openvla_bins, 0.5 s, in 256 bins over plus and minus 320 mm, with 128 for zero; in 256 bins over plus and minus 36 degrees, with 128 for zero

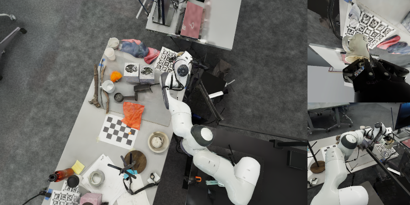R 172 -336 1375, 1 -45 90, -100 3 2, 10. Camera 1437, 0 -23 -97

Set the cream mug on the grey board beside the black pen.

107 167 118 128 128 128 0
